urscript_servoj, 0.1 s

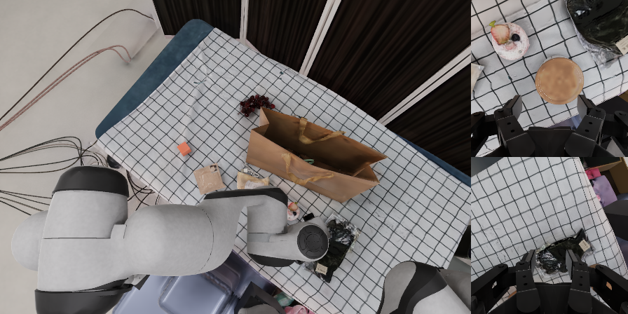R joints -8 -29 -19 -147 -10 118 55, 342 -436 283, 0 0 -100, -87 50 0, 40. L joints -39 5 -17 -140 2 144 -73, 273 -154 128, 0 0 -100, -49 -87 0, 70. Camera 187 -16 1079, 23 15 -96, 56 -83 0
servoj([-0.1416, -0.5090, -0.3295, -2.5604, -0.1785, 2.0646, 0.9537]) # right
rq_move(134) # right
servoj([-0.6728, 0.0787, -0.2996, -2.4356, 0.0366, 2.5117, -1.2795]) # left
rq_move(45) # left

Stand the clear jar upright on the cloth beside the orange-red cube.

servoj([-0.6835, 0.0957, -0.3049, -2.4519, 0.0573, 2.5442, -1.3127]) # left
rq_move(44) # left
